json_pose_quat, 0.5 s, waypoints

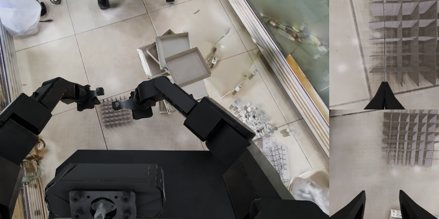R 347 75 137, -12 34 -93, 97 25 -4, 43. L 419 267 39, 7 -40 -91, -99 -17 0, 0. Camera 112 -45 934, 30 1 -95, 2 -100 0
{"right": {"position": [0.347, 0.075, 0.137], "rotation": [0.155, -0.604, -0.775, -0.096], "gripper": 0.043}, "left": {"position": [0.419, 0.267, 0.039], "rotation": [0.134, 0.748, -0.630, 0.158], "gripper": 0.000}}

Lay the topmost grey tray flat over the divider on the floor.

{"right": {"position": [0.373, 0.025, 0.194], "rotation": [0.152, -0.590, -0.788, -0.089], "gripper": 0.044}, "left": {"position": [0.413, 0.300, 0.040], "rotation": [0.130, 0.747, -0.633, 0.155]}}
